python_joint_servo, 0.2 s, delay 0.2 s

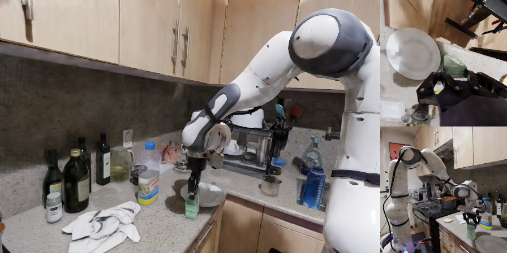R joints -11 4 -7 -137 2 141 -42, 480 -147 97, 0 0 -100, -38 92 0, 55. Camera 92 448 502, 58 -80 -17, -80 -60 8
arm.servo_j([-0.185, 0.069, -0.115, -2.383, 0.027, 2.461, -0.732])
arm.gripper.move(0.055)

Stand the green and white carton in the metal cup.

arm.servo_j([-0.225, 0.000, -0.149, -2.301, 0.011, 2.308, -0.761])
